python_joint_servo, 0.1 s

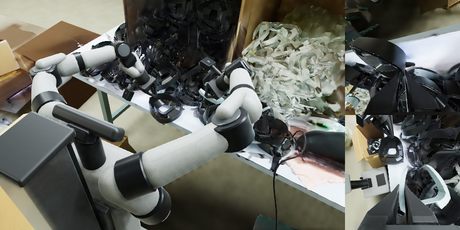R joints -110 44 -97 -78 70 22 -60, 477 -115 150, 11 55 -83, 96 -27 -5, 11. L joints -69 49 -54 -92 -76 -66 -13, 485 129 48, 24 -35 -91, 43 88 -22, 10. Camera -304 -370 843, 63 33 -70, 46 -89 0
right.servo_j([-1.916, 0.760, -1.694, -1.363, 1.217, 0.378, -1.043])
right.gripper.move(0.011)
left.servo_j([-1.210, 0.851, -0.943, -1.610, -1.318, -1.160, -0.224])
left.gripper.move(0.010)

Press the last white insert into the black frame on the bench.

right.servo_j([-1.937, 0.759, -1.697, -1.406, 1.241, 0.400, -1.001])
right.gripper.move(0.000)
left.servo_j([-1.220, 0.862, -0.956, -1.624, -1.275, -1.136, -0.253])
left.gripper.move(0.000)
